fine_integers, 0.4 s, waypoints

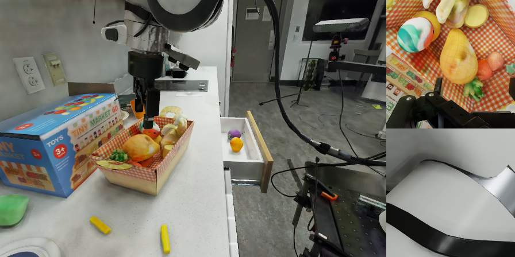R 660 96 350, 18 3 -98, -75 65 -12, 84. Camera 375 451 546, 34 -82 -46, -93 -38 -2
66009,9581,34995,-12419,26877,-774,8403

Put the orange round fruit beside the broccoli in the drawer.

67940,9690,33294,-12051,26882,-1145,8378
